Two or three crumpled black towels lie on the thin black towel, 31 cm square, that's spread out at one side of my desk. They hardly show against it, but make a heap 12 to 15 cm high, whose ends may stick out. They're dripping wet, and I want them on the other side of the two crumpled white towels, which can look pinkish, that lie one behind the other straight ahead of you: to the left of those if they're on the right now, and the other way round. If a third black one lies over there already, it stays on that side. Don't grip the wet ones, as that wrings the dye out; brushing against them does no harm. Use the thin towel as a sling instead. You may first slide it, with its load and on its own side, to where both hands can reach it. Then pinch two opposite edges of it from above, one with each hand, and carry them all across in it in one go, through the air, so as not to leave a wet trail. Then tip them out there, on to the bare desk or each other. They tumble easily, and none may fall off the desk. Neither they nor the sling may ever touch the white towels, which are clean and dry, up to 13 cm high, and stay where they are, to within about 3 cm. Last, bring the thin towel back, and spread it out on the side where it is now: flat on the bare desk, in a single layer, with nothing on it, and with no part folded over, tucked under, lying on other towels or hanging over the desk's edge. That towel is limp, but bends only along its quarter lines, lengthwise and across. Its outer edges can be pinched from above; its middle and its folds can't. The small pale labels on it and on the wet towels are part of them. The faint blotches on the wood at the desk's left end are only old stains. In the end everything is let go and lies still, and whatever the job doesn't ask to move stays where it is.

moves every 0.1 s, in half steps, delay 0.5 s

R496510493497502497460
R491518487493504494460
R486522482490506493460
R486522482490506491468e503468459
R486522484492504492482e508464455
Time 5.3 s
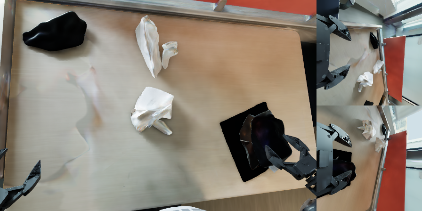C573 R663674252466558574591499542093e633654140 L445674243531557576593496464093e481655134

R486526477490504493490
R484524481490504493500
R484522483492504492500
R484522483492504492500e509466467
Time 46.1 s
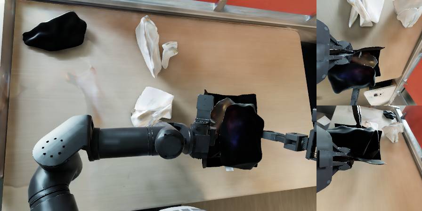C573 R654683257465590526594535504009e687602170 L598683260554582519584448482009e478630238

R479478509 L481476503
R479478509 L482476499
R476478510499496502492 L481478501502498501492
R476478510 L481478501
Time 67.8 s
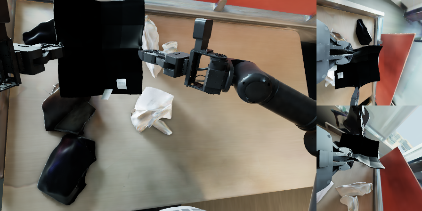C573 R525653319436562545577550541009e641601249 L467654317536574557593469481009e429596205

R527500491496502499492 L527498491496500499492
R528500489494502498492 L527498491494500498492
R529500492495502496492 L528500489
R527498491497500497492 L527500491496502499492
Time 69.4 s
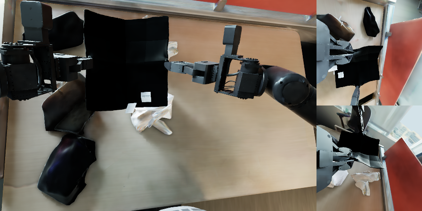C573 R548654311440571537580551532009e656597241 L489654309539580545592464484009e432596210

R530504490 L528502489496502499492
R529502492496502499492 L528502489
R530502490 L527502491496500499492
R528502489497500497492 L530502490
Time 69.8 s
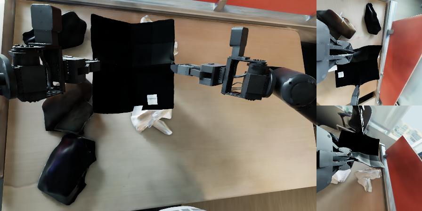C573 R553654310441572536581550530009e659597239 L493654307540580544591463485009e432597211

R525504490 L527504491499502498492
R525502492499502498492 L526504489497502497492
R529504492497502497492 L525502490
R530504490 L530502490496500499492
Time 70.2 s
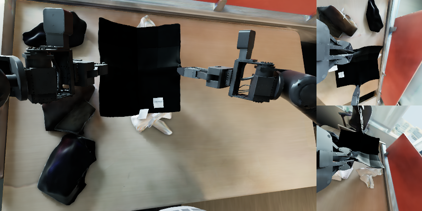C573 R559654307443574535582550528009e663596235 L499654305541581542591461485009e433597212

R529502492497502497492 L530502490
R530504490 L530504490496502499492
R528502489497500497492 L528504487
R530504490 L528504489497502497492
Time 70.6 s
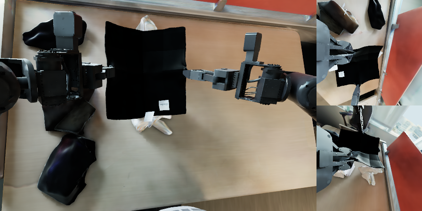C573 R564654306444575534582550527009e665595233 L504654303542581540590460485009e433597213

R527502493496502499492 L525502490
R527504493 L525502490496500499492
R527502491497502497492 L528502489
R529504492 L530502490496500499492
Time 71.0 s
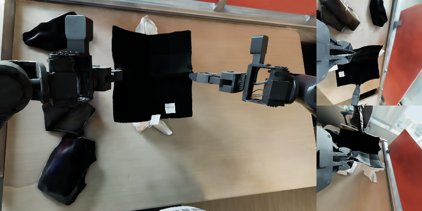C573 R570655303445577532583549526009e669595230 L510654301543582538590459486009e434598215

R529502492497500497492 L530502488497500497492
R530504490 L528504489497502497492
R531502492497502497492 L528504489
R531504492 L528502489496500499492
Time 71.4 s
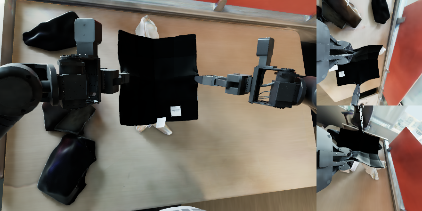C573 R575655301446578531584549524009e671594227 L515655299544582536590458486009e435598216

R525502492497502497492 L528502489
R527504491 L525504490496500499492
R527502491497502497492 L528504489496502499492
R531504492e508488488 L528504487496502499492
